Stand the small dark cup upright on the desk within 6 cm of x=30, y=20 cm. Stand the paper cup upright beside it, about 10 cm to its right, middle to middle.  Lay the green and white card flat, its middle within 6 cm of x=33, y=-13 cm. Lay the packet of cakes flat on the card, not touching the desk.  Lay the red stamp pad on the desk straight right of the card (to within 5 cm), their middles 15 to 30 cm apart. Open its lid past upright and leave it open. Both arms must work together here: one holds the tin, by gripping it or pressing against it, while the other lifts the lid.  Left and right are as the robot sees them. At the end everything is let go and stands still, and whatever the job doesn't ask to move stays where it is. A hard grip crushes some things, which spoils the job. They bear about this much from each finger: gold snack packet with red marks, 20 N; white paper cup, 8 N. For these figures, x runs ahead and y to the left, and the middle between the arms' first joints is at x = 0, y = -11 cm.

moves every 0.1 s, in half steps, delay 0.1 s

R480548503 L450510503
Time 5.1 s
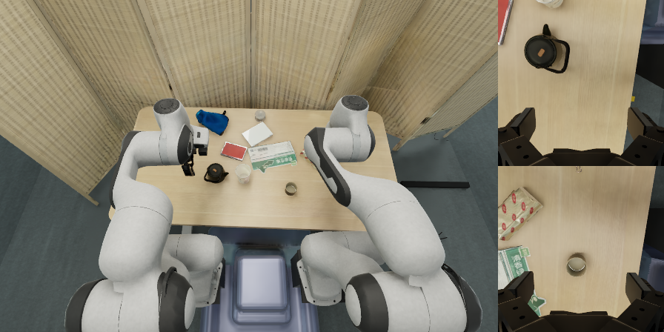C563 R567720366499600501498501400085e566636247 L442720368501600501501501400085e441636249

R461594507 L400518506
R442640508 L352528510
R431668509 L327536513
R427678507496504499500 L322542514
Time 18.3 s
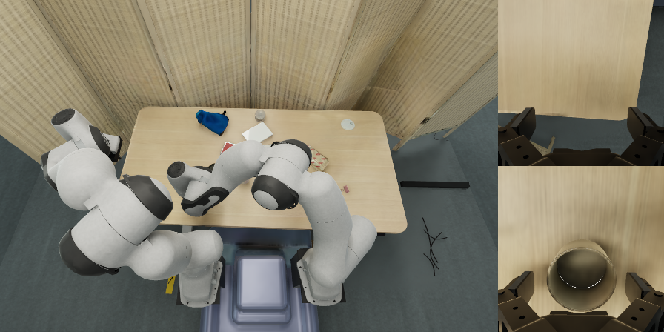C563 R430791357499600501496501400084e519658326 L360736373500600500500500400085e430629286

hold
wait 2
L551500500
L601500498
L624500499
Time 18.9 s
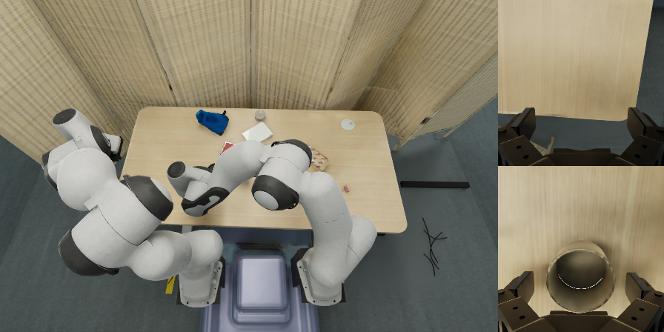C563 R430791357499600501496501400084e519658326 L364736374500600499501499400085e431629284

L627498495
R500466500 L586496493
R500432500 L548496492
R503400499 L518498492
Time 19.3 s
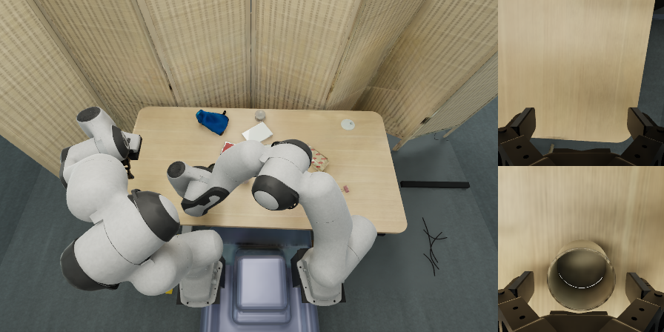C563 R430789358499600501496501400084e520656324 L379736374500600499500499400085e434629278

R508380496 L506500496
R532368505499492485500
R556364516501484468500
R594400541501480458500
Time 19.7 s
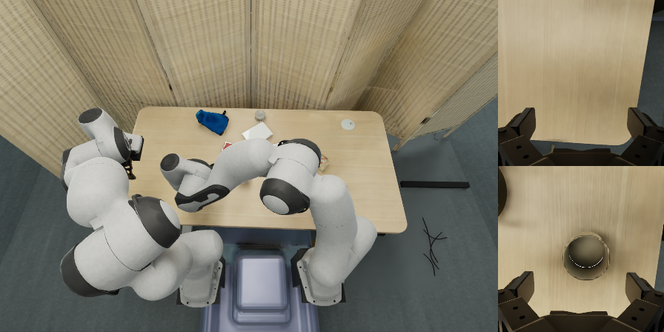C563 R433771359505600504496504400084e525649320 L380735373500600499500499400085e435629276

R614434561502478454500
R633472578501476451500
R645496591501476449500
R648506595498476448500
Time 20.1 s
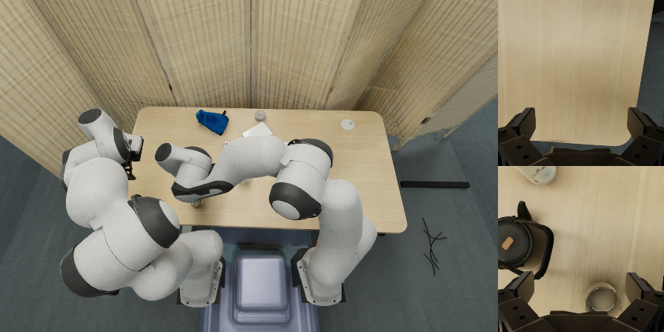C563 R452762368529595508506507400084e529645316 L380736373500600499501499400085e434629275

R647506592498476448500
R621526576496478447500
R598548564494478447500
R552548538493484461500
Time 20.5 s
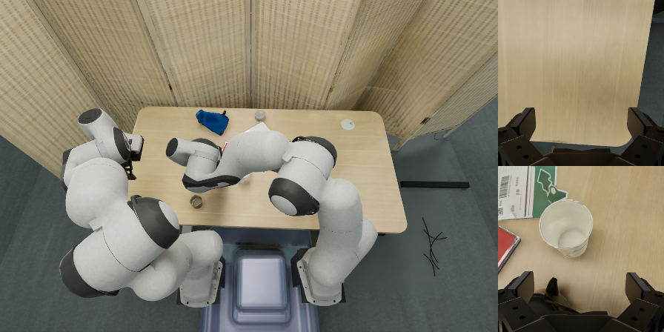C563 R472762379549586513515506401084e529646318 L380735373501600499500499400085e434629275

R515540523494488476500
R493522512494492487500
R488506510496494492500
R487498512496494494500
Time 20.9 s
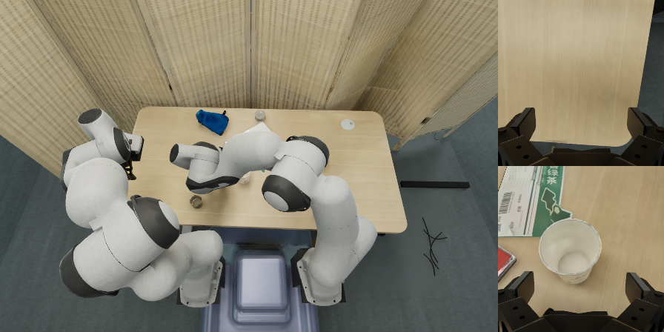C563 R478768382558580514520503402084e526649322 L380735373501600499500499400085e434629275

R489498513496494494500
R492504510495496496500
R495508507
R499510504
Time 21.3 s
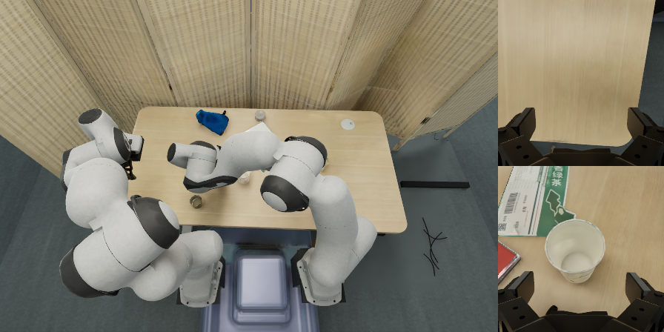C563 R477767383560579514522501402084e525650322 L380735373500600500500500400085e434629275

R499506502
hold
hold
R501496498
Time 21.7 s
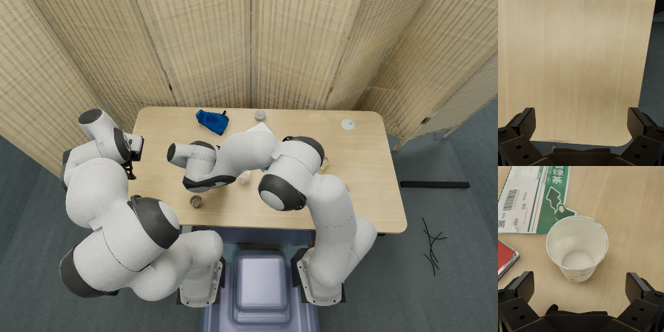C563 R477768383560579514522500402084e524652323 L380736373500600500500500400085e434629275

R501496498
R501496496
R501496496
R501496496
R501496496
R501496496
R503496497
R503496497
R503498497
R503500497
R504502495
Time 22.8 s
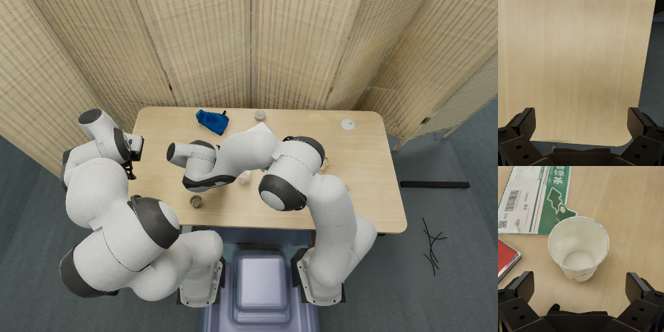C563 R476768384560579514522500402084e524652323 L380736373500600500500500400085e434629275

R504502495
R503502497
hold
hold
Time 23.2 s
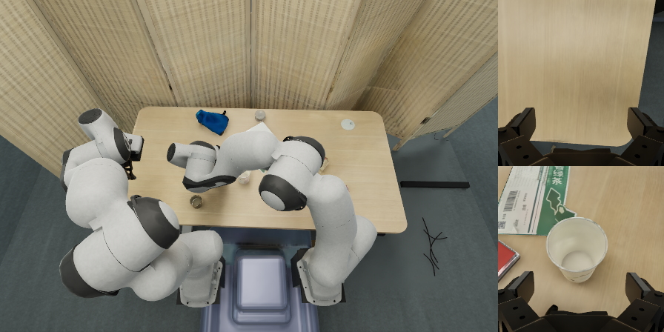C563 R477768383560579514522500403084e524651323 L380736373500600500500500400085e434629275

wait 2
R509516505
R519532511
R529546515
R533556521
R532560522
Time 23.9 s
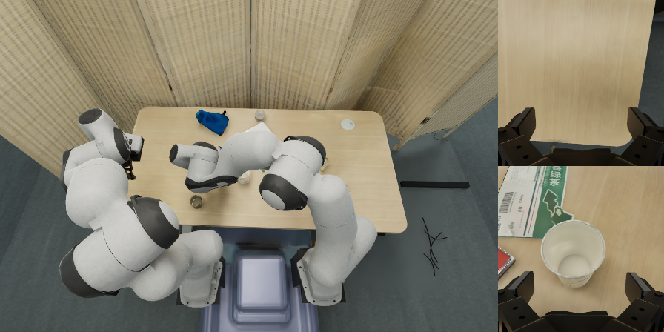C563 R481771383561578513522499403084e525652324 L380736373500600500500500400085e434629275

R530564522
R527562520
R524558517
R520552516505502504500
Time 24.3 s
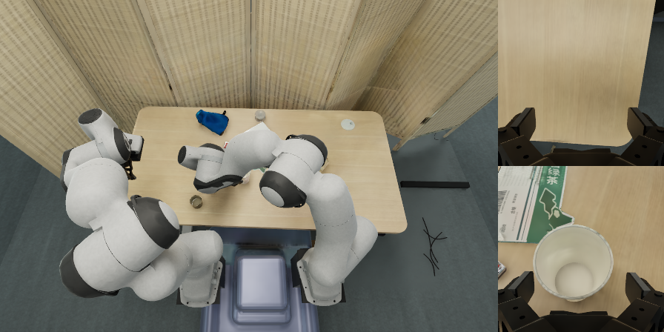C563 R486777385561578513523498403084e526652325 L380736373500600500500500400085e434629275

R515546516505502504500
R507536515505502504500
R500526513505502504500
R495520513505502504500
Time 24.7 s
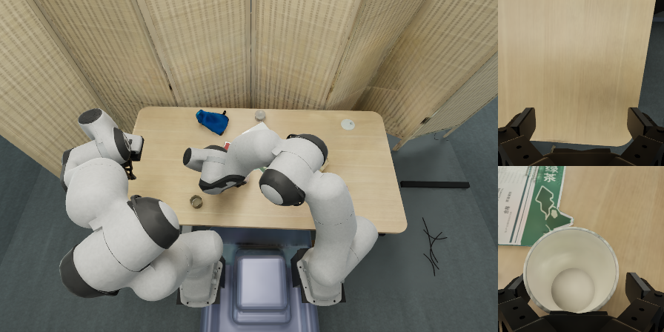C563 R489781385561578513523498403084e526653326 L380736373500600500500500400085e434629275

R493518512505502504500
R493518512505502504481
R493518512505502504481
R495516509504502501484
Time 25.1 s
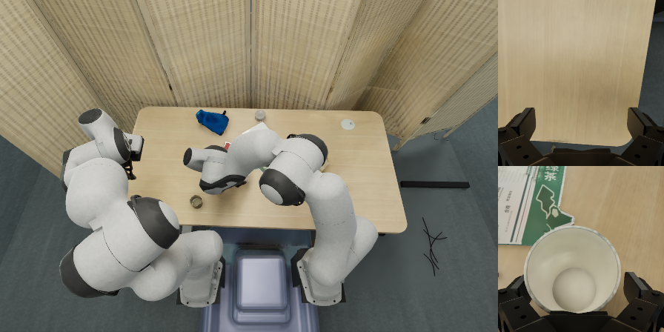C563 R488782386560579514523500403072e526653327 L380736373500600500500500400085e434629275

R497514508502502501494
R498508506
R496504505
R494498504
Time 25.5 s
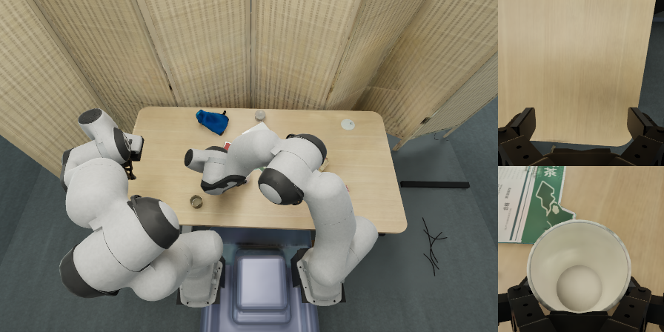C563 R489784386560579514522500402065e525654327 L380736373500600500500500400085e434629275

R494496504
R495496502
hold
hold
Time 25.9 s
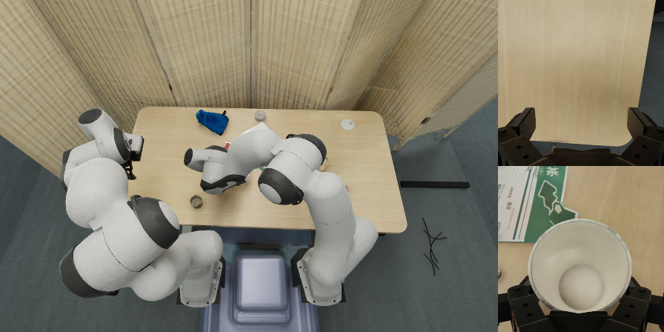C563 R488783387559579514522501402065e525654327 L380736373500600500500500400085e434629275

R503490499
R505478498
R507458498
R510438497
R512406496
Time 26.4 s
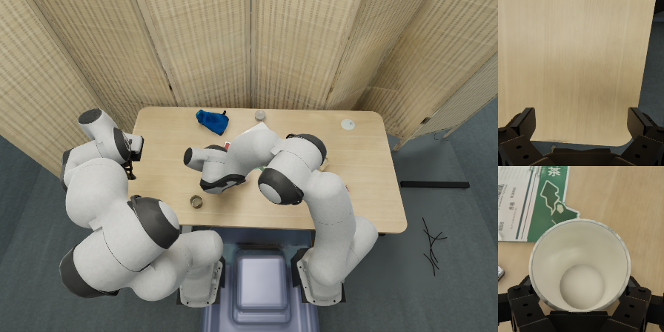C563 R488782388559579515521502402065e526653326 L380736373500600500500500400085e434629275

R512380491
R511360487
R511348483
R511344481494498500500
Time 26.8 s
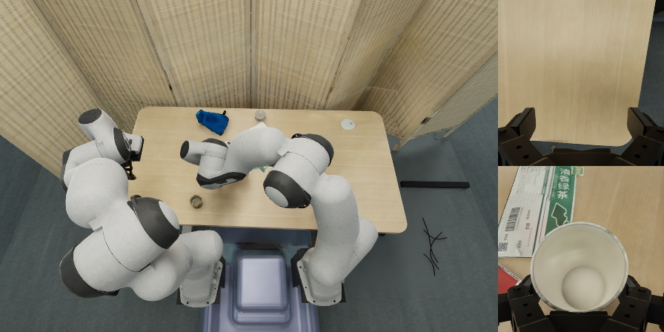C563 R488768389560578516521504402065e529648323 L380736373500600500500500400085e434629275

R512346479494498500500
R512392479492498499500
R513436477491500501500
R512474479491500501500
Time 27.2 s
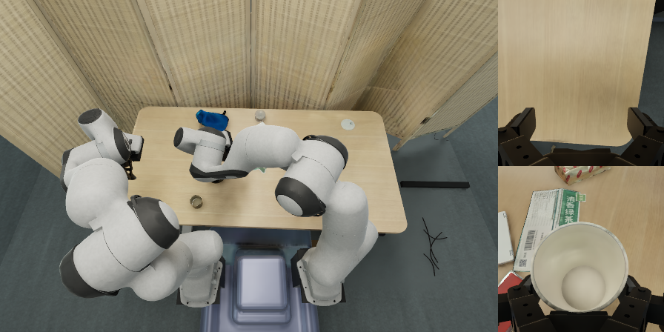C563 R487747389559579517522505403065e534642316 L380736373500600500500500400085e434629275

R514494480490500498500
R514500480490500498500
R512500479490500498500
R511498483492500499500
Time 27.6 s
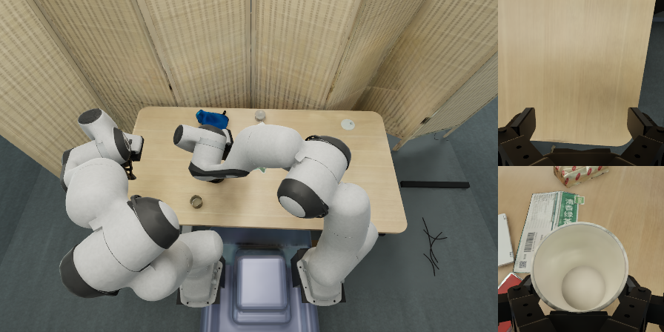C563 R488747388559579515522502402065e535641315 L380736373500600500500500400085e434629275

R509496488
R505494491
R504494495
R503494497
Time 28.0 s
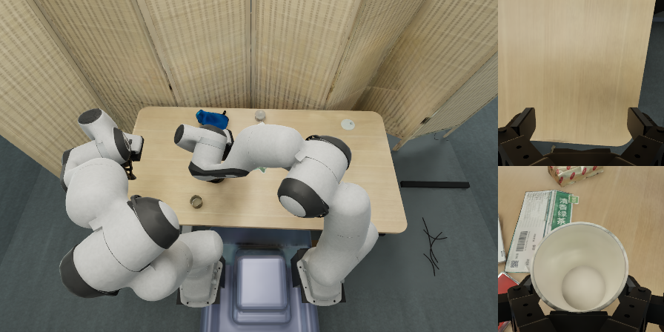C563 R489747387560579513522500402065e535641315 L380736373500600500500500400085e434629275

R503494499
R503496499
hold
hold
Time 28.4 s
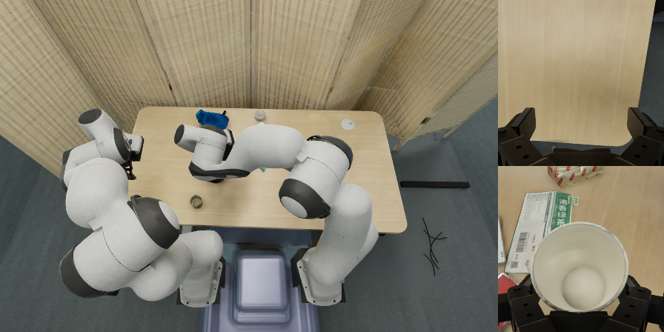C563 R489746387560579513522500402065e536640314 L380736373500600500500500400085e434629275

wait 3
R497502503
R497502503
R497502503
R497502503
R497502503
R497502503
R497502503
R478502485502496501500
R459502468502492501500
R426502439502490501500
R403502416503490499500
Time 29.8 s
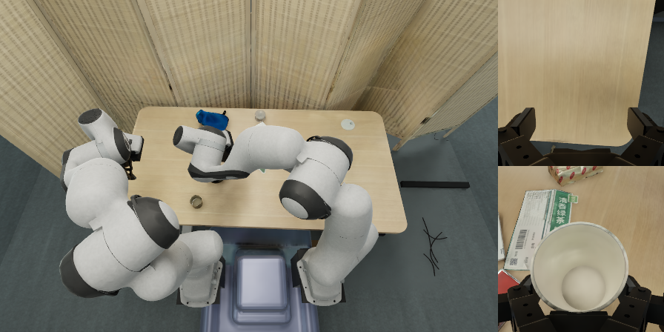C563 R486746384559579515525500403065e535640313 L380736373500600500500500400085e434629275

R383502395503490499500
R371500387503492497500
R375502393503494497500
R384502404503496497500
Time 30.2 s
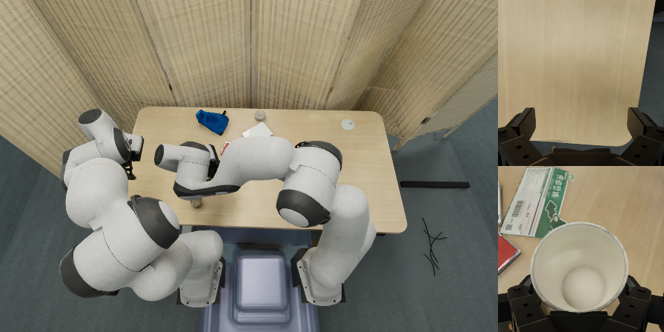C563 R468746366557580520533500406065e530641310 L380736373500600500500500400085e434629275

R410516431501498496500
R434530454501500496500
R461558479
R480578497501506496500
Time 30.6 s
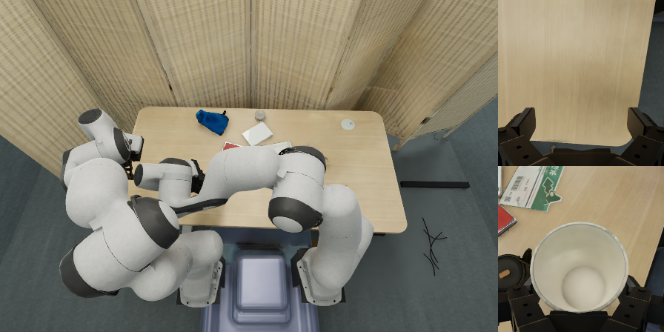C563 R457748356556580522537500407065e524645310 L380736373500600500500500400085e434629275

R488592504503506497500
R486602508504504499500
R485602512506502500500
R487598512508502501500
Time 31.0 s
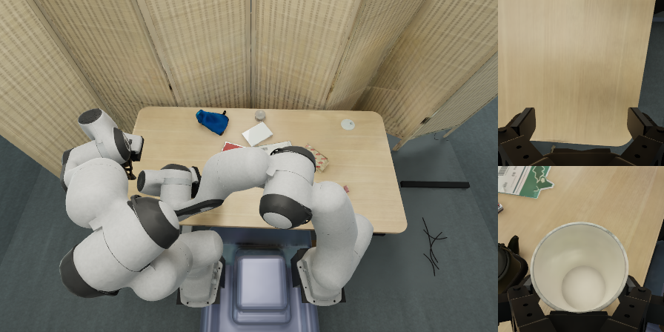C563 R457760355558580519535497406065e520649313 L380736373500600500500500400085e434629275

R487590512508502501500
R487582512508500501500
R487568512508500501500
R487558512510500502500
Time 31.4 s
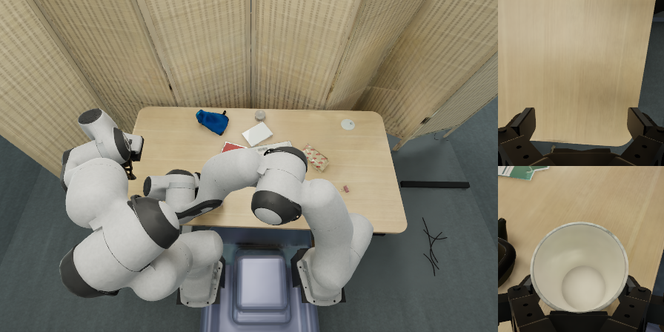C563 R457774355558580518534496406065e515655317 L380736373500600500500500400085e434629275

R485546512510500502500
R485540512510500502500
R485534512510500502500
R485532512510500502500
